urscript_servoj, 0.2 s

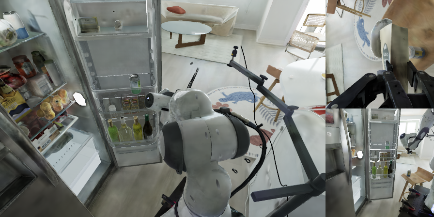R joints -31 -1 -13 -130 -75 137 8, 355 -506 1064, -13 -78 -61, -11 62 -78, 25. Camera -34 215 1778, 46 -59 -67, -79 -61 0
servoj([-0.5427, -0.0089, -0.2312, -2.2654, -1.3156, 2.3956, 0.1345])
rq_move(182)

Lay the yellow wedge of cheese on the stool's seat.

servoj([-0.5697, 0.1905, -0.2663, -2.1896, -1.4758, 2.4275, 0.3509])
rq_move(255)
